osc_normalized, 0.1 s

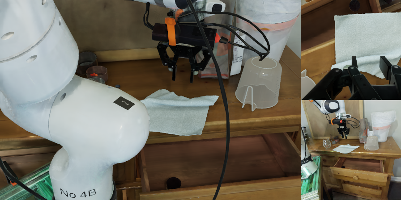R 372 102 145, 2 3 -100, -55 84 1, 42. Camera -187 -390 604, 54 60 -58, 74 -67 0

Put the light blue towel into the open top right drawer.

[0.043, -0.043, -0.119, -0.005, -0.002, -0.007, 0.03]
